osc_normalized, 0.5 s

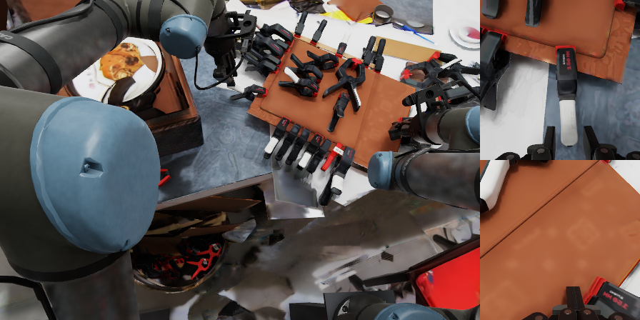R 494 -483 40, 53 1 -85, 30 -94 18, 0. L 619 -30 104, -5 -23 -97, -98 22 0, 29. Camera 82 -17 768, 41 -3 -91, -4 -100 2

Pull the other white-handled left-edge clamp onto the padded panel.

[0.000, 0.000, 0.000, 0.000, 0.000, 0.000, 1.00, -0.011, -0.024, -0.133, 0.000, 0.002, 0.016, 0.22]
